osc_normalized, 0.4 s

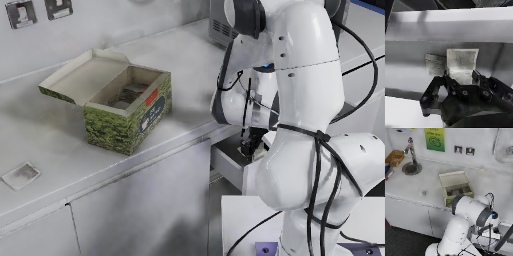R 498 41 -158, 13 -4 -99, -62 78 -11, 67. Camera -651 217 784, 81 2 -59, 3 -100 0

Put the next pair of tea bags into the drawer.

[0.003, -0.002, -0.002, 0.000, 0.000, 0.000, 0.37]
